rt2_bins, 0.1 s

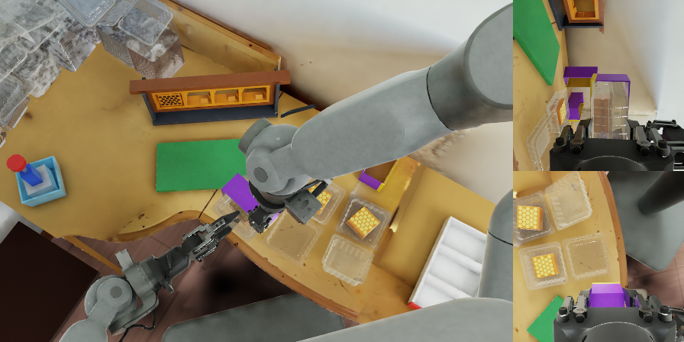R 361 -83 173, 2 0 -100, -53 85 -1, 48. L 386 -16 149, 38 -92 0, 0 0 100, 49. Camera 115 8 1083, 36 -9 -93, -25 -97 0

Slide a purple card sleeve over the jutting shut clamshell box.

0 128 128 128 128 128 128 124 128 128 128 128 128 128 134
